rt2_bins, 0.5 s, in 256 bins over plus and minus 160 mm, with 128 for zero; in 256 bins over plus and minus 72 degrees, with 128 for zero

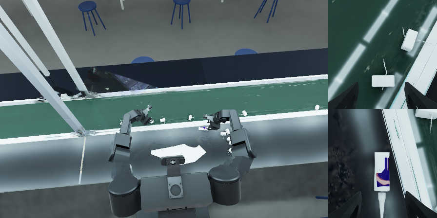R 490 -319 60, 12 40 -91, 97 -25 1, 55. L 602 110 64, 32 -51 -80, -85 -52 -1, 59. Camera -150 38 1263, 56 -3 -82, -9 -100 -3

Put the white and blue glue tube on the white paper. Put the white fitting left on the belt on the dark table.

0 127 134 121 129 129 128 112 128 128 121 128 128 128 103
